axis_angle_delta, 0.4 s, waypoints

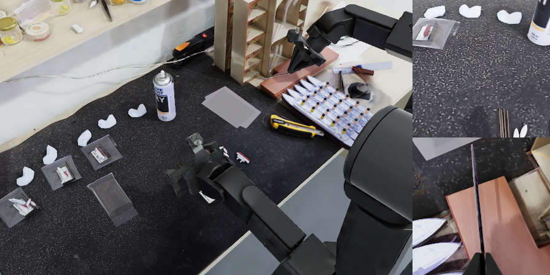R 488 -259 76, 26 56 -78, 89 -45 -3, 4. L 438 223 95, 92 -1 -40, -1 -100 0, 99. Camera -66 626 920, 48 -45 -75, -69 -72 0

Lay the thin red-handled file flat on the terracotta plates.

right position: 0.4 -1.4 -0.2; rotation: -0.11 -0.64 0.76 1.7; gripper: 0.0
